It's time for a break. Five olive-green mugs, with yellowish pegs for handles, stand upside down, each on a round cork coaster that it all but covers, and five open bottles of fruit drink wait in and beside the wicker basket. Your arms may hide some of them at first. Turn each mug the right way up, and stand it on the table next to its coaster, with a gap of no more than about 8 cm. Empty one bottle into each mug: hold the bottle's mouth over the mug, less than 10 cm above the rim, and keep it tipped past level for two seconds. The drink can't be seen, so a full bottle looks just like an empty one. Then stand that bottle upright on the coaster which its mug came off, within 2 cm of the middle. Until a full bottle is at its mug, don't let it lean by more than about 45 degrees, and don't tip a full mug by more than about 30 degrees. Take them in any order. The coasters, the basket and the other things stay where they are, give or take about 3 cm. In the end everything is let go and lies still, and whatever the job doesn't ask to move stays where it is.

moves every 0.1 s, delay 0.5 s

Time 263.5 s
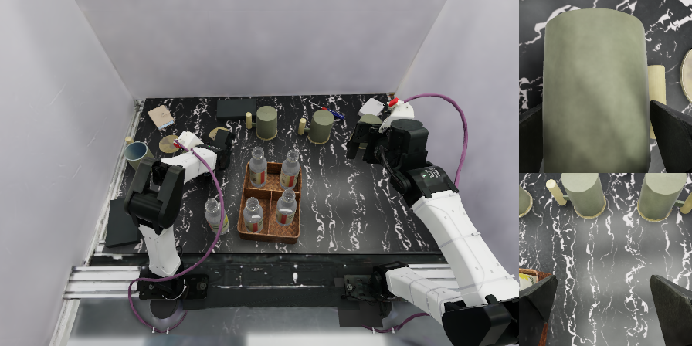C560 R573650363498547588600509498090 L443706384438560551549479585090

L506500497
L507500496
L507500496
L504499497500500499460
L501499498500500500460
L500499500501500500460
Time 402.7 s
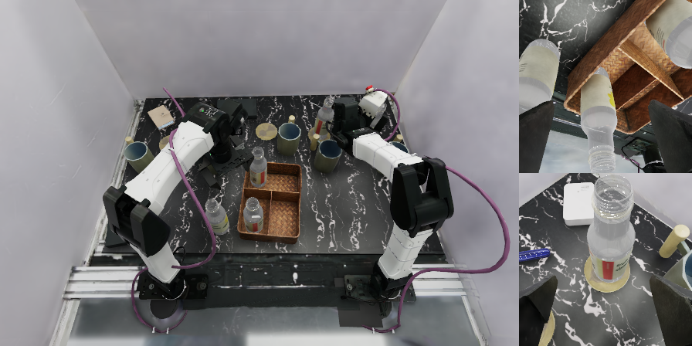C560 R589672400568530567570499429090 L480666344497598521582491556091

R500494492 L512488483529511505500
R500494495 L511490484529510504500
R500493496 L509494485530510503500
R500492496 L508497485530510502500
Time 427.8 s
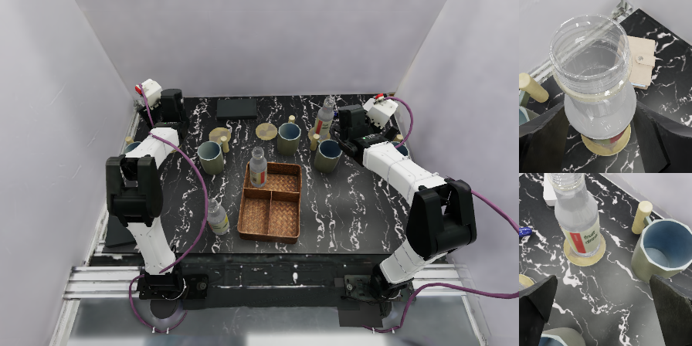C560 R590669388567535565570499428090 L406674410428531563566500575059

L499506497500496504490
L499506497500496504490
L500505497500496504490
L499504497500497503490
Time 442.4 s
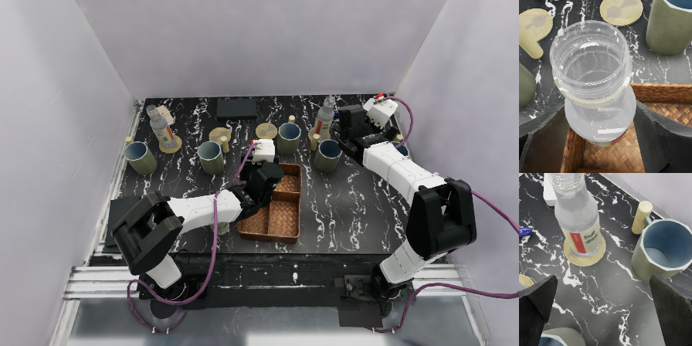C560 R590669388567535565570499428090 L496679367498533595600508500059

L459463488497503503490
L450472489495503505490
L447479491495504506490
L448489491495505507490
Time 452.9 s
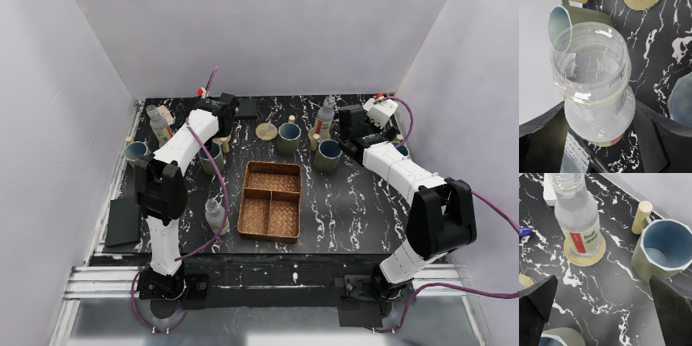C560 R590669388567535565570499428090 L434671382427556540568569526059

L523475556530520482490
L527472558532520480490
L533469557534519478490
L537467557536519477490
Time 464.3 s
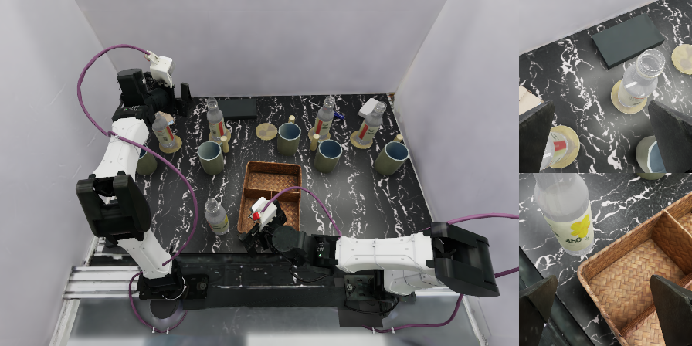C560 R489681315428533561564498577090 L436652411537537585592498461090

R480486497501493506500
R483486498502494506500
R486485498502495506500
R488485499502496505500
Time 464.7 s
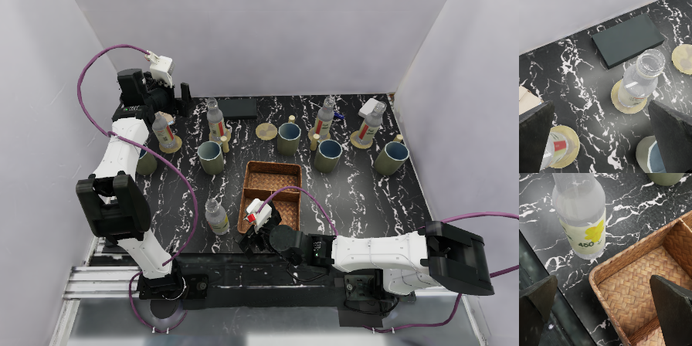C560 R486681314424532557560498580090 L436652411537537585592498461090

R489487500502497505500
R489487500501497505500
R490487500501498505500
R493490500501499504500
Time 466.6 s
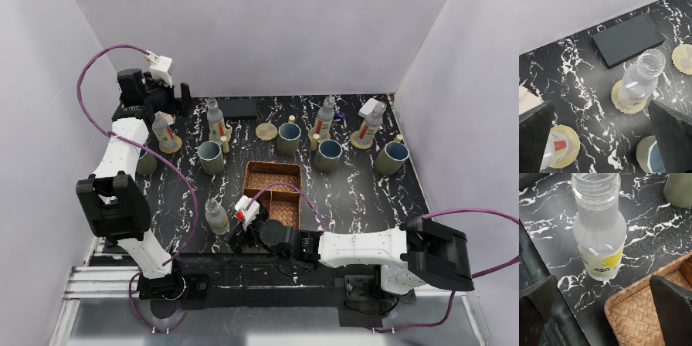C560 R476680317421528554556500583090 L435652411537537585592498461090

R489503506
R490502505
R491501504
R491501505
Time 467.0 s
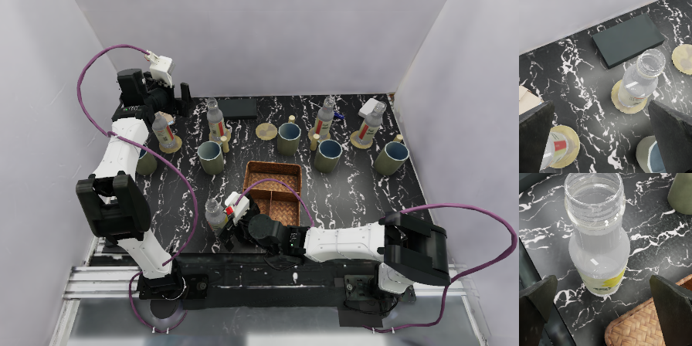C560 R470681320420528554556500583090 L435652411537537585592498461090

R492501504
R492502504
R495502503
R496501502
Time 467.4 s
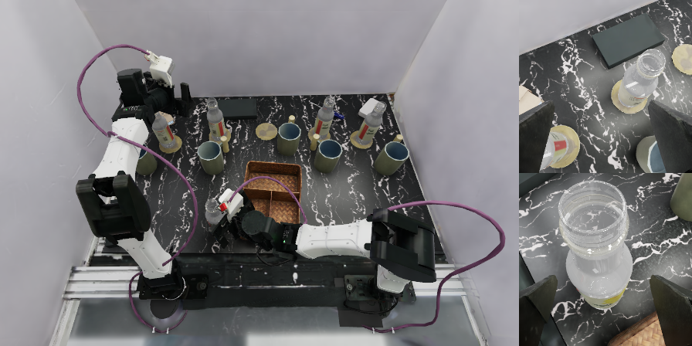C560 R467682322420528553556500583090 L435652411537537585592498461090

hold
hold
hold
hold
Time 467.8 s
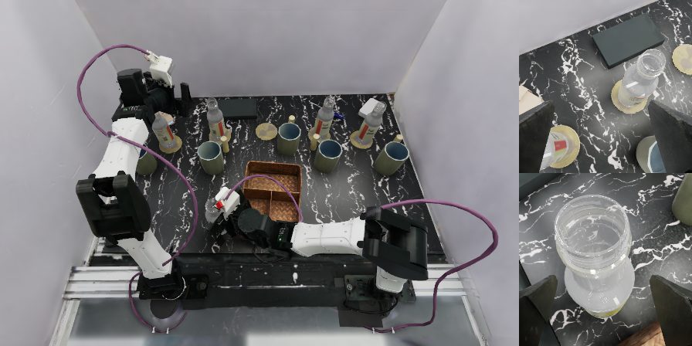C560 R465683323420528553556500583090 L435652411537537585592498461090

hold
R500500500500499500460
R500500500500500500460
R500500500500500500460
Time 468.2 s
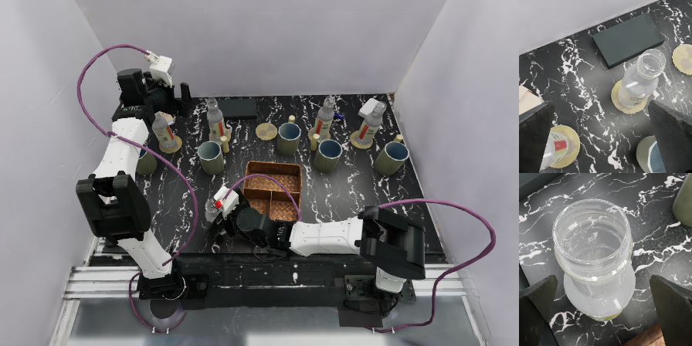C560 R464683324420528553555500583090 L435652411537537585592498461090

R501500500500500499460
R501500500500500499460
R501500499500500499460
R501488499
R501475500
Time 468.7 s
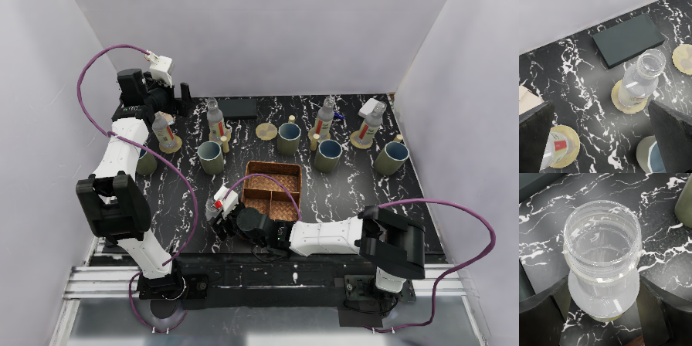C560 R464683323419527552554500584060 L435652411537537585592498461090

R501461500
R502448501500501501490
R506438508501504504490
R509435515501507506490
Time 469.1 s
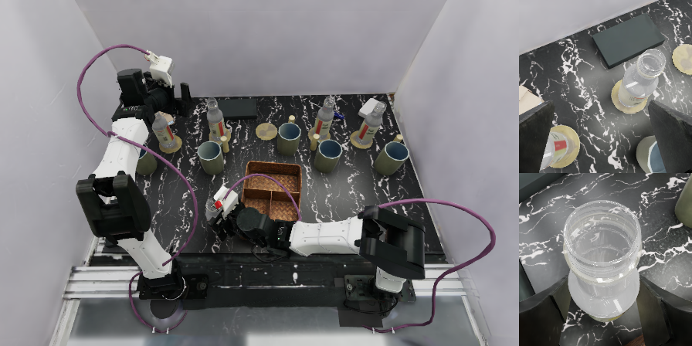C560 R464683323419528552554500584060 L435652411537537585592498461090

R514443525501511507490
R518453532501514507490
R522462537501516507490
R522463539501517508490
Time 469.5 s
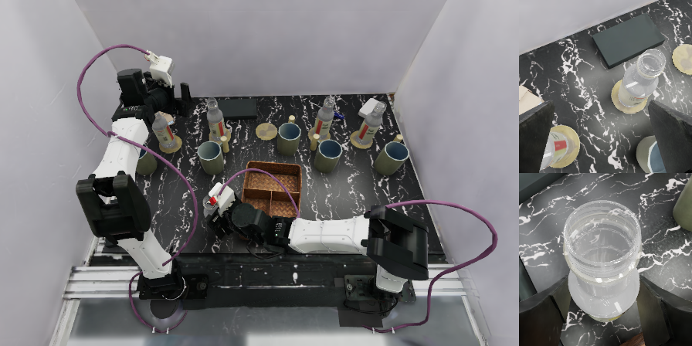C560 R462675324420530552554499584060 L435652411537537585592498461090

R522461541501518511490
R521459542502519513490
R521462543502519514490
R521465544502520514490
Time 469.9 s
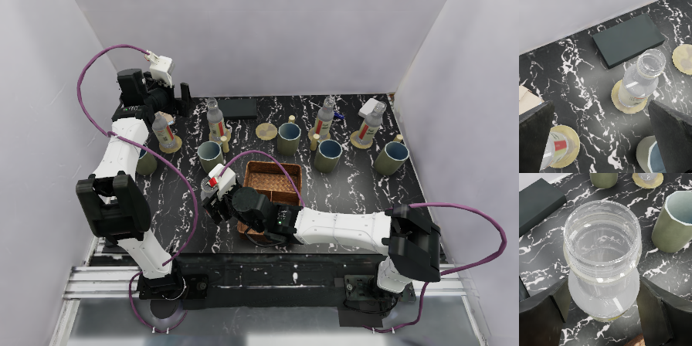C560 R465664332424525560562500579060 L435652411537537585592498461090

R520468545503521515490
R519471546503521515490
R519480547502522515490
R520486547501522514490
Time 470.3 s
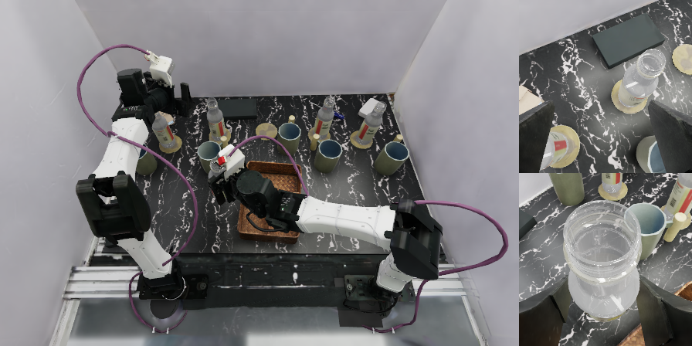C560 R470658345433521571573502568060 L435652411537537585592498461090

R522489547500523515490
R523489546500523515490
R524490545499523516490
R524493544499524516490
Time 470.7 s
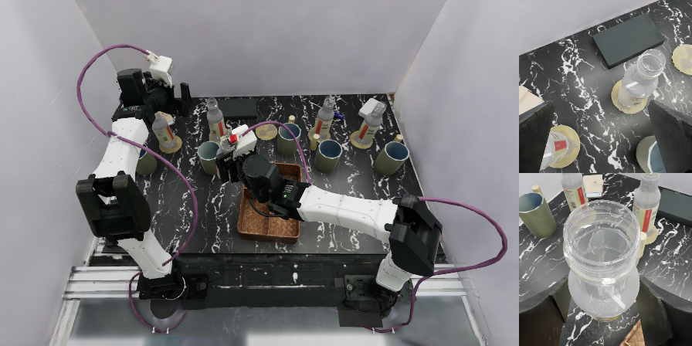C560 R475652358445513582584508554060 L435652411537537585592498461090

R525499542497524516490
R527506540494525515490
R528515535490524513490
R531522531487524512490
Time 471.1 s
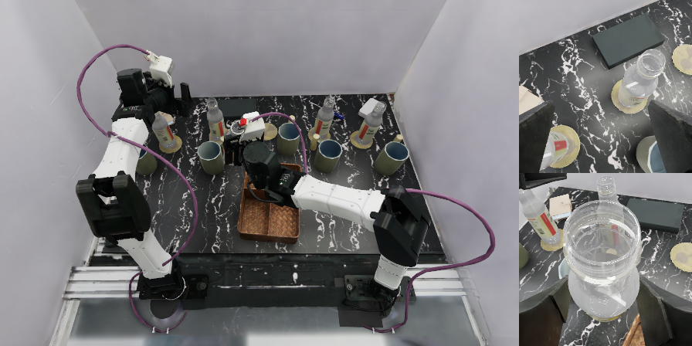C560 R481652373462511592592515536060 L435652411537537585592498461090

R531532523482522510490
R530538517480519508490
R524533509483514505490
R522531504483511503490
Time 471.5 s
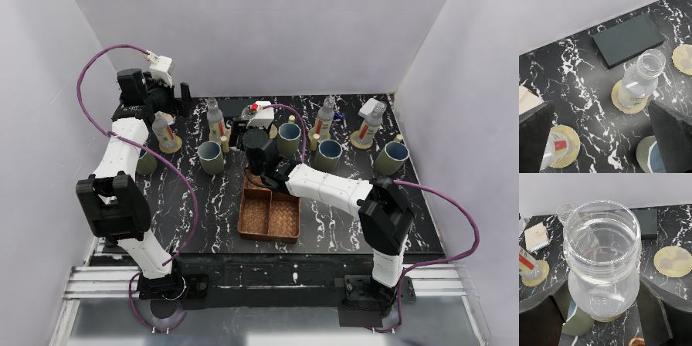C560 R487653386481511598595527516060 L435652411537537585592498461090

R520527502484509502490
R518523502485508502490
R516521502487507502490
R512519499490505502490
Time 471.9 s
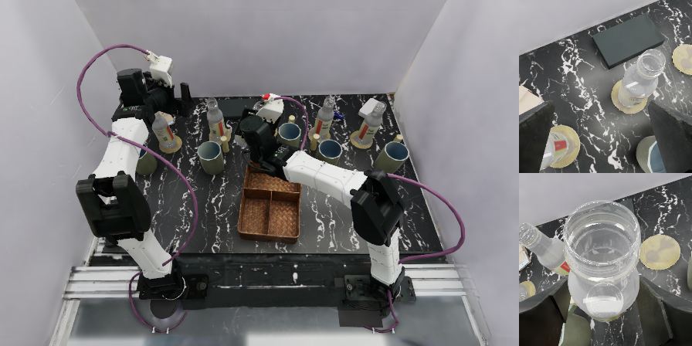C560 R494661394496524597593536495060 L435652411537537585592498461090

R509516499492504501490
R507512500493503501490
R507508503495502501490
R509506505495503501490
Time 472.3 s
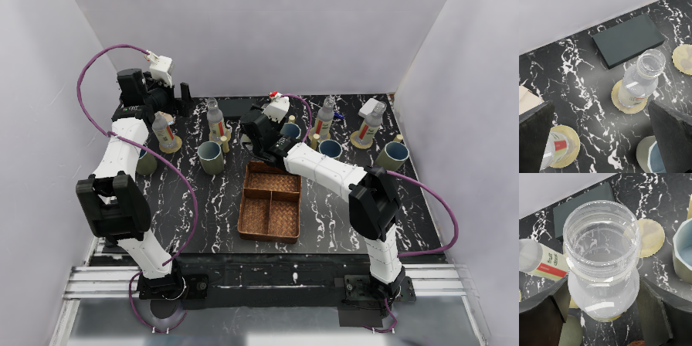C560 R499666396502536593592536484060 L435652411537537585592498461090

R510505505496503501490
R508505504496503501490
R505505501497502501490
R503504499497502501490
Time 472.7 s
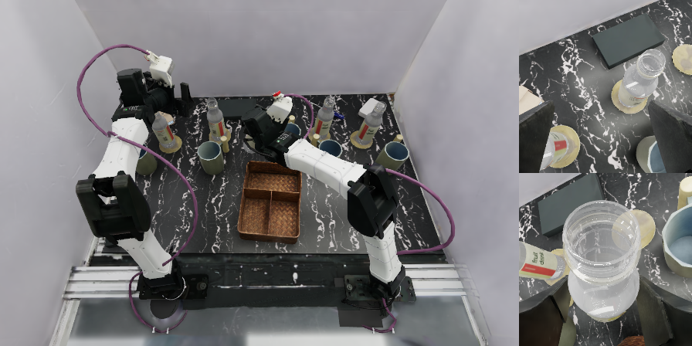C560 R500670397503542591591536480060 L435652411537537585592498461090

R502503498
R502502498
R503502498
R503502498
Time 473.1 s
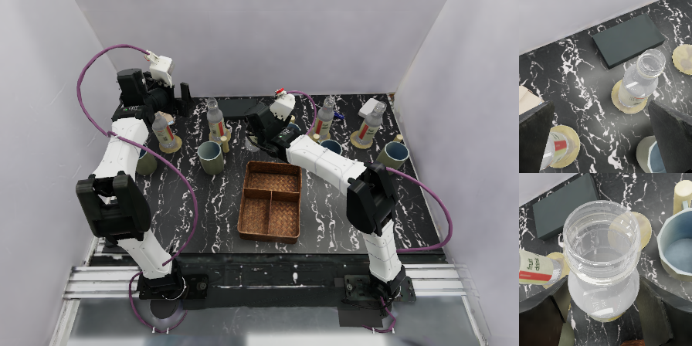C560 R503670399504544590591536478060 L435652411537537585592498461090

R503502498
R502501499
R502500500
hold
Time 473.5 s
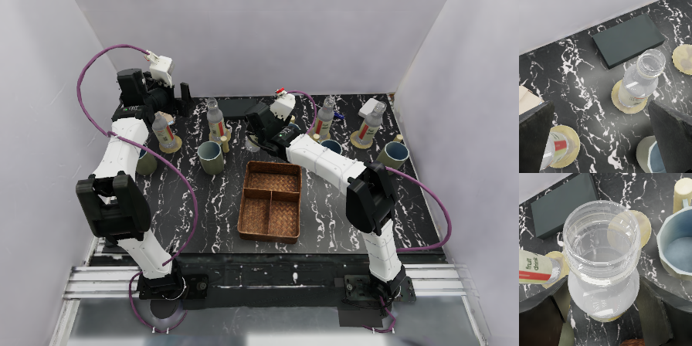C560 R503671399504545589591536478060 L435652411537537585592498461090

R501498500
R501498501
R501498501
R501498501
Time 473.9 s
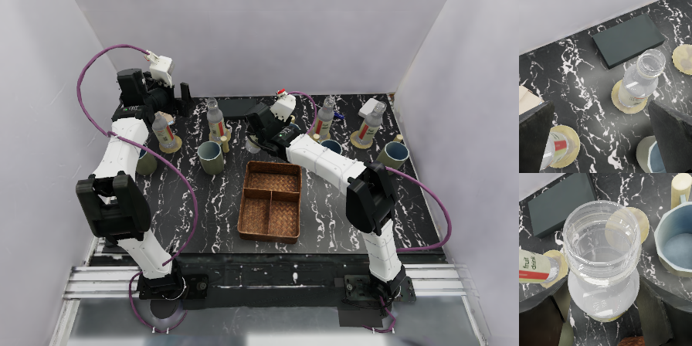C560 R503672398505546589590536476060 L435652411537537585592498461090

R501498501
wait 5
R503506501498500506490
R505512501496500512490
R506518501494500519490
R505523499492498525490
R499516495491497529490
R493501494493496533490
R486483493495496535490
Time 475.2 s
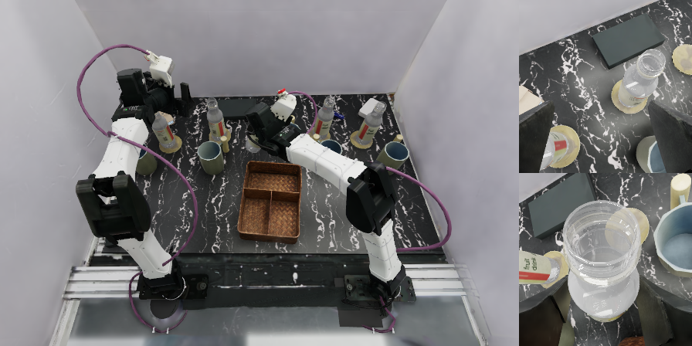C560 R504671399505546588589538475060 L435652411536537585592498461090

R484475492496496536490
R483474492496497536490
R484476491495497535490
R485479490494496534490
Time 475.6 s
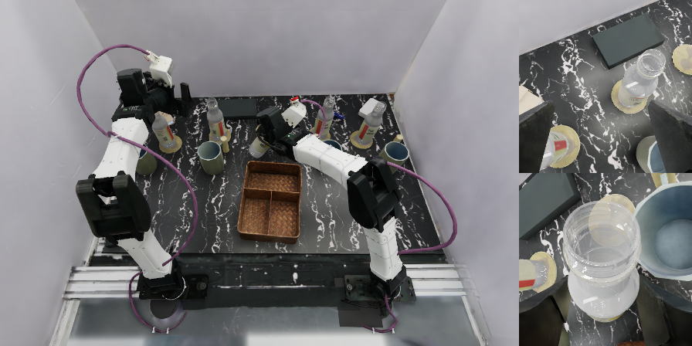C560 R509684401500557582581549467060 L435652411536537585592498461090

R486479490493496534490
R487477490494496535490
R488474490494496535490
R488470489495496535490
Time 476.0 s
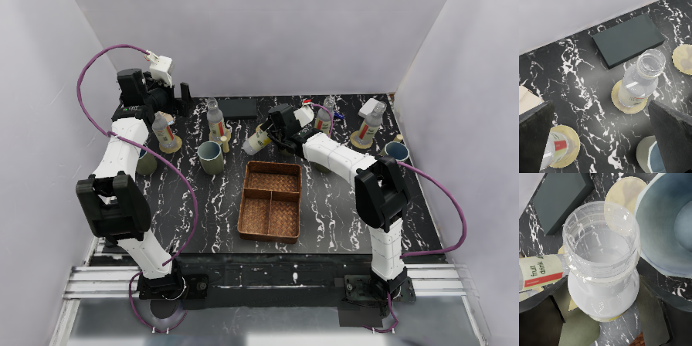C560 R508682401485559580564567462060 L435652411536537585592498461090

R487468490495495535490
R488465490495495535490
R488464490495495535490
R490464489495495535490
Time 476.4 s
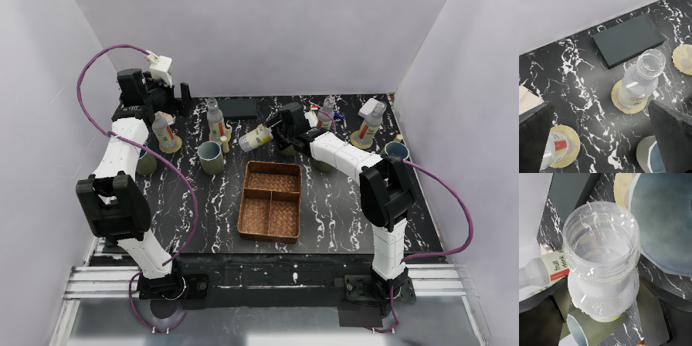C560 R508682401472560575544577455060 L435652411536537585592498461090

R491464488496495535490
R492464488497495533490
R492463488498494530490
R491464488500494523490
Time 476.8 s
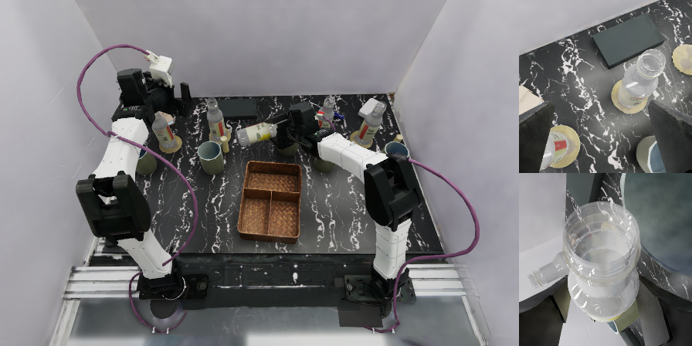C560 R508680402458556571522582448060 L435652411536537585592498461090

R491467487502494517490
R491472486503494511490
R492477485503494508490
R493478485503494507490
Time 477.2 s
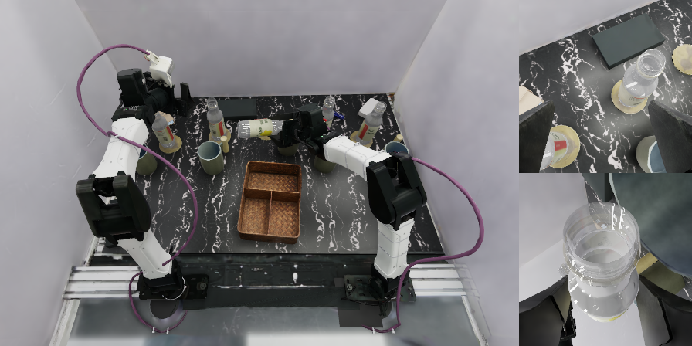C560 R508678403447550569500581441060 L435652411536537585592498461090

R493478485504494506490
R494479487504494506490
R494483492503495504490
R495492496502497502490
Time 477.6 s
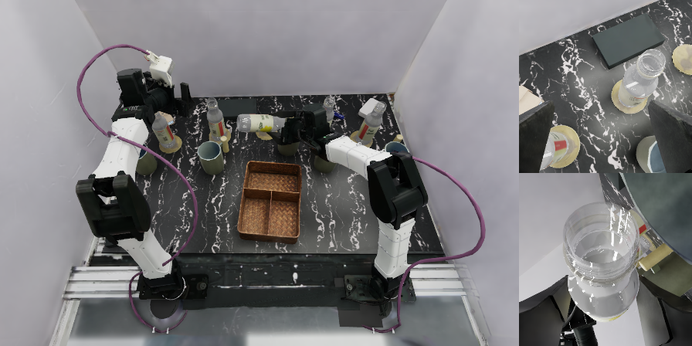C560 R508675403443545568492580440060 L435652411536537585592498461090

R498502498
R499507500
R501508501
R501508501
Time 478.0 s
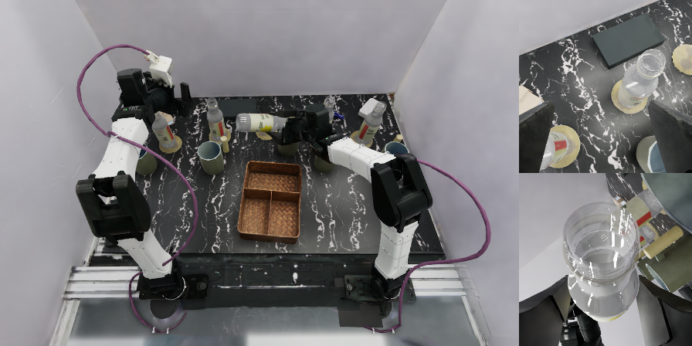C560 R507669400438540567490581443060 L435652411536537585592498461090

R501508501
R501507501
R501507501
R501507501
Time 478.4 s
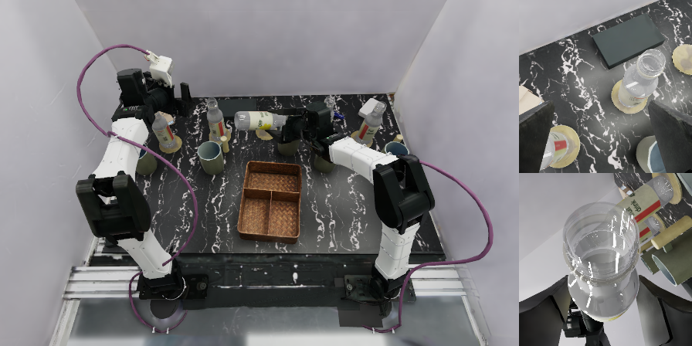C560 R506668400436538567490582443060 L435652411536537585592498461090

R501507501
R501507501
R501507501
R500506500
R500506500
R500506500
R501505500
R500505501
R500504501
R500504500
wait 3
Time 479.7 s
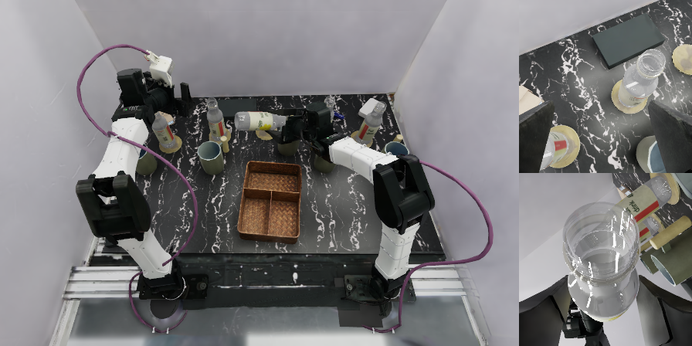C560 R506668399436539566490581443060 L435652411536537585592498461090

hold
hold
hold
hold
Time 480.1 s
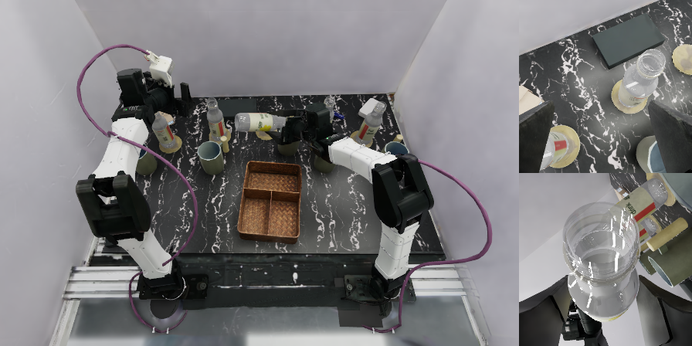C560 R506670400437540566491581442060 L435652411536537585592498461090

R500498500
R500498500
R500498501
R500498500
R499498500
R499498500
R500498500
R500498501
R500498501
R499498500509494491490
R500498500518489482490
R499497500529483471490
R499495501536478463490
R498492503539476460490
R498490504540476460490
R497491512533481464490
R497494519526487469490
